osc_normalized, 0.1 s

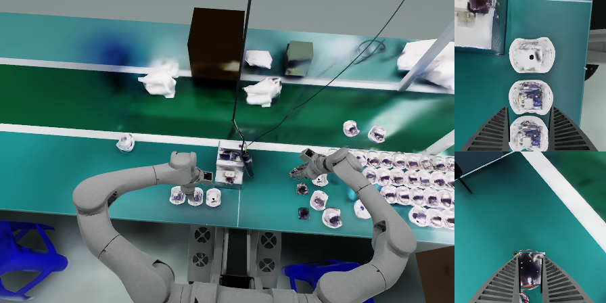R 577 -268 63, 21 31 -93, 83 -56 1, 32. L 426 220 100, 1 1 -100, -100 -6 -1, 62. Camera 35 57 1306, 45 2 -89, 7 -100 2

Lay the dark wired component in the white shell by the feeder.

[-0.024, 0.034, 0.016, 0.049, 0.022, -0.023, 0.62, -0.006, -0.032, 0.002, -0.061, -0.003, -0.001, -0.05]
